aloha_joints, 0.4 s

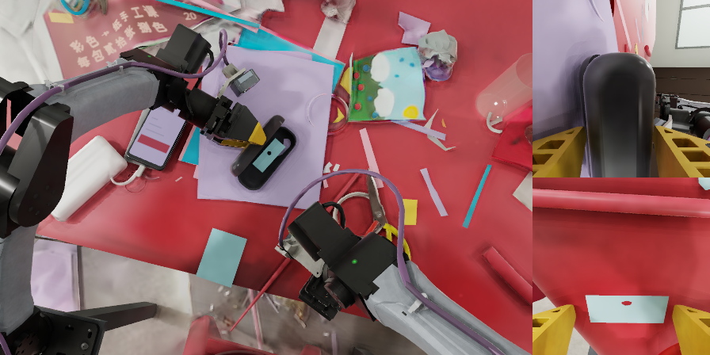R joints 52 105 62 -47 0 -14, 190 -105 12, 0 0 -100, 91 -41 0, 73. L joints -17 135 90 -33 71 -8, 385 69 51, -21 -93 -32, -15 -29 94, 50. Camera 147 9 736, 25 4 -97, 21 -98 2
[-0.295, 2.359, 1.572, -0.568, 1.239, -0.142, 0.53, 0.910, 1.840, 1.086, -0.817, -0.003, -0.237, 0.79]

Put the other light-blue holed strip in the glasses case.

[-0.295, 2.359, 1.572, -0.568, 1.239, -0.142, 0.49, 0.906, 1.877, 1.091, -0.783, -0.004, -0.241, 0.63]
